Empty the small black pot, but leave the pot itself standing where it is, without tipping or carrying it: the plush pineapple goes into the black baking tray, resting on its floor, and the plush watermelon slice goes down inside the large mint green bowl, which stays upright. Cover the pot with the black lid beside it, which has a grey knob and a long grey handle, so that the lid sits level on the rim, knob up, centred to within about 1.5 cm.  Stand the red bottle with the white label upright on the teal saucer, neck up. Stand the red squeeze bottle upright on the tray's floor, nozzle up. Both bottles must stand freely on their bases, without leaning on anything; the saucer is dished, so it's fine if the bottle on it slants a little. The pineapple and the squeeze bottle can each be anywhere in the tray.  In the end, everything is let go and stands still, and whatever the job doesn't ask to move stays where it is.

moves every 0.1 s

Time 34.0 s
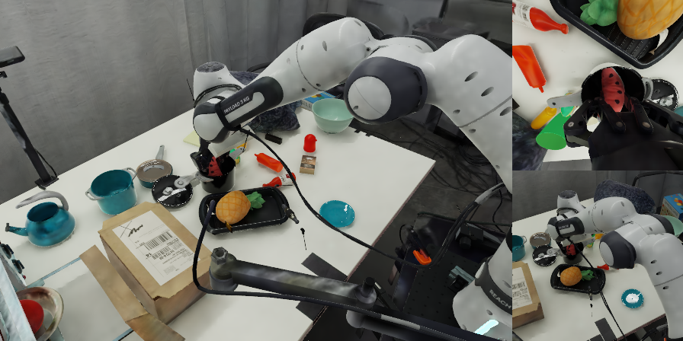C539 R469673460493600506426499433045e561561389

R509458492
R509447493
R509441493
R508438493
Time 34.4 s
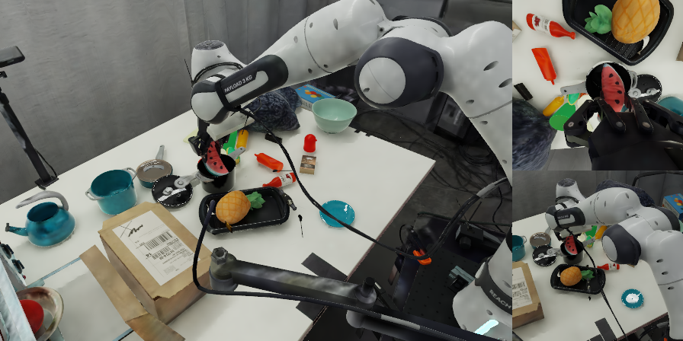C539 R469657460493600506426499433045e564554387

R508438494
R507457494
R507477495
R506495495
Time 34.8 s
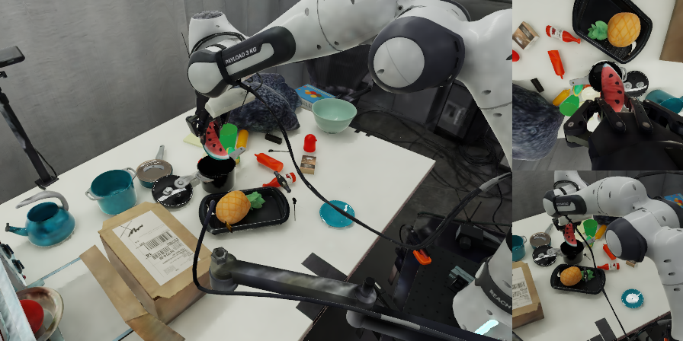C539 R469643459493600506426499433044e566547384

R505505496
R504506497
R502503499
hold
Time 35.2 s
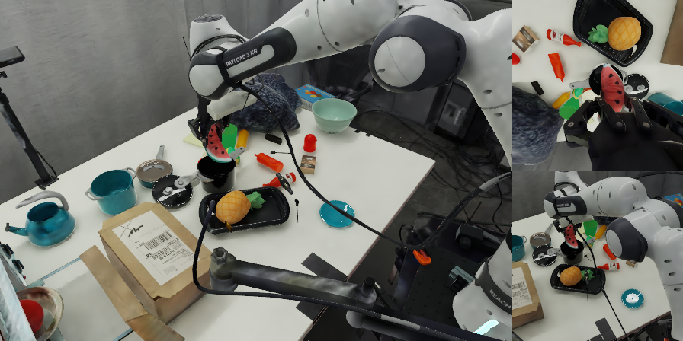C539 R471645458494600505426499433044e566546384

R499498501
R499497502
R499498501
R499498501
hold
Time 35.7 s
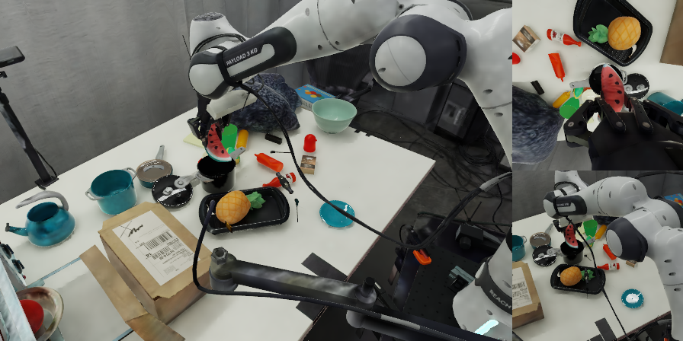C539 R471644458494600505426499433044e567546384

hold
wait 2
R512501510500502500490
R524500519500504500490
R535500527501505500490
